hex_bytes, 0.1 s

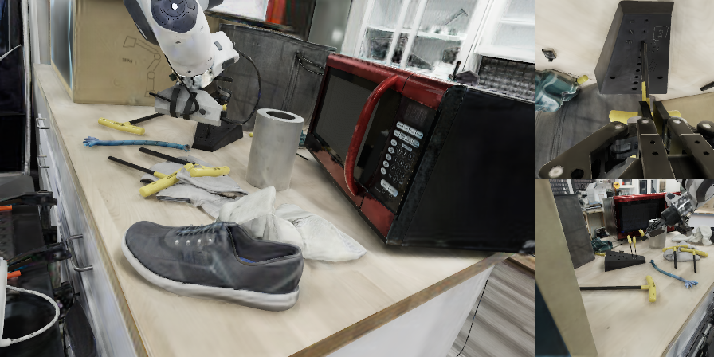R -114 186 849, 9 57 81, -99 -1 11, 5. Camera 303, 7 38 92, 98 -18 0

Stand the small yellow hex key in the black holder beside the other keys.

7FE8028348017F8800FFE
